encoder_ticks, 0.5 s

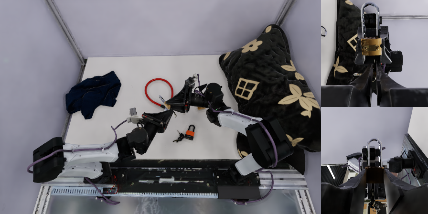R joints 26 88 42 44 -54 90, 260 3 259, 16 99 -2, -2 -1 -100, 30. L joints -70 66 27 38 -45 -90, 215 3 263, 91 -42 -2, 1 -1 100, 6. Camera -163 2 965, 50 5 -87, 2 -100 -4
2348,3050,2526,2551,1437,3067,30,1257,2795,2350,2484,1538,1029,6

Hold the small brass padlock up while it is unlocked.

2348,3050,2526,2551,1437,3067,0,1262,2792,2342,2485,1542,1029,0
